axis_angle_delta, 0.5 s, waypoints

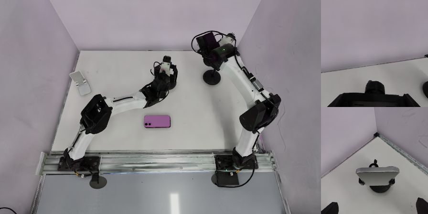R 448 -300 297, 65 -44 -62, -64 -75 -14, 95. L 455 -61 219, 97 -24 -11, -24 -97 -2, 71. Camera -150 -24 948, 45 1 -89, -1 -100 -1

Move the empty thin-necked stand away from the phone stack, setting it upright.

right position: -0.1 0.0 0.0; rotation: -0.84 0.02 -0.54 0.1; gripper: 9.5
left position: 6.5 3.4 4.5; rotation: -0.39 -0.26 0.88 13.0; gripper: 3.0
